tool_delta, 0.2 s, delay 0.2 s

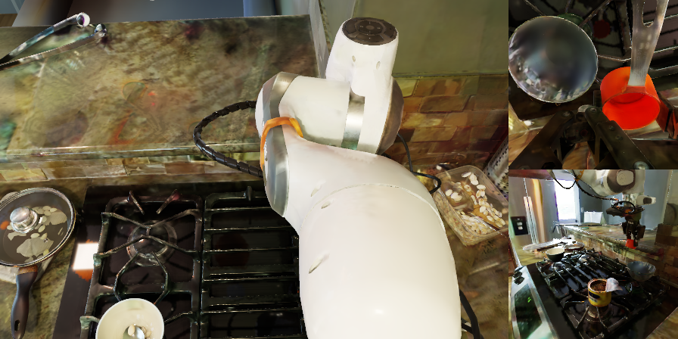R 143 665 507, 0 99 11, -98 -2 21, 51. Camera 873, 0 79 61, 100 1 0

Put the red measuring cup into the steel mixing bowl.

R509414552503513511460
